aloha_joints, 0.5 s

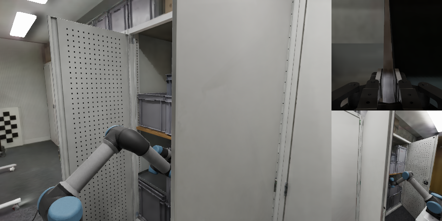R joints -176 -34 79 -196 -93 2, 882 188 131, 88 1 -48, 1 -100 0, 14. Camera -153 -727 728, 69 71 -14, 72 -69 0
[-3.065, -0.600, 1.378, -3.419, -1.629, 0.033, 0.16]

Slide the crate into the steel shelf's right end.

[-3.126, -0.586, 1.353, -3.414, -1.583, 0.004, 0.00]
